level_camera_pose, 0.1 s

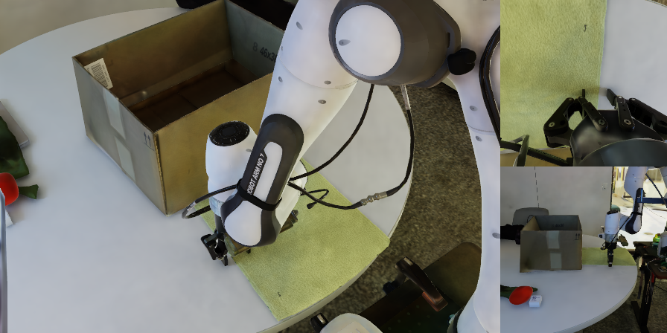R -32 870 612, 0 100 0, -85 0 -53, 54. Camera 881, 0 70 71, 100 0 0
R492718403500600500415500447054

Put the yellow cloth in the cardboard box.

R492720403500600500415500447014
